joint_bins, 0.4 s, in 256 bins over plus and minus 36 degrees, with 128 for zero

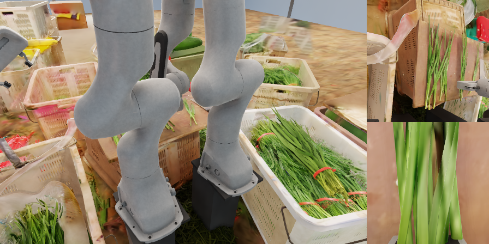R joints 6 14 3 -163 -8 177 63, 338 -82 33, 0 1 -100, -2 -100 -1, 25. L joints 3 -8 40 -125 -22 96 88, 366 393 344, 5 -57 -82, 8 -82 57, 78. Camera -476 284 603, 72 -42 -55, -50 -86 0

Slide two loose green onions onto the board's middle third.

136 136 123 132 126 131 131 78 128 128 128 128 128 128 128 255
